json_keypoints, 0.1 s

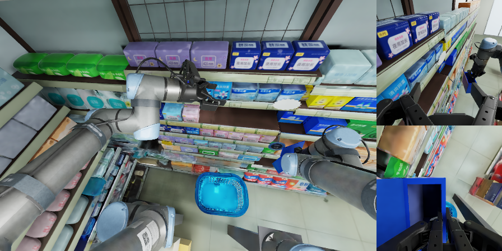R 387 -442 2, 4 -6 -100, -89 -45 -1, 7. L 462 -9 382, 38 -83 -41, -91 -42 0, 85. Camera 68 1 765, 53 18 -83, 19 -98 -10
{"right": {"points": [382.5, -435.1, 121.9, 399.0, -436.1, 2.3, 375.2, -448.1, 2.1]}, "left": {"points": [415.9, 90.4, 430.6, 414.1, -31.0, 381.6, 509.3, 12.8, 381.6]}}

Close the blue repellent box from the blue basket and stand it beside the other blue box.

{"right": {"points": [409.8, -455.7, 171.0, 424.5, -458.6, 51.5, 405.8, -466.9, 51.1]}, "left": {"points": [415.5, 90.2, 430.5, 413.9, -31.2, 381.4, 509.1, 12.8, 381.6]}}
